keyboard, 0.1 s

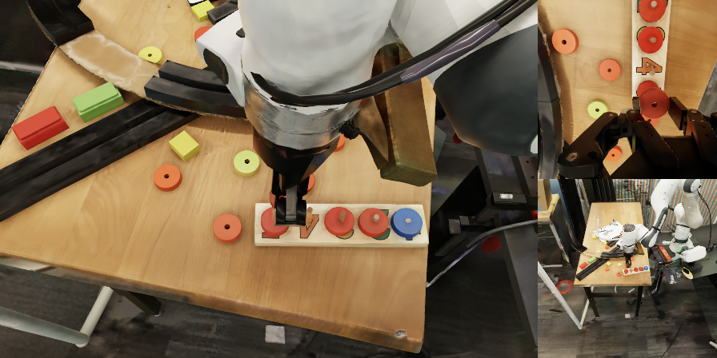R 20 449 212, -1 100 2, -3 2 -100, 35. Camera 544, 0 89 46, 100 0 0

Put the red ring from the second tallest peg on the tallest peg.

> x15
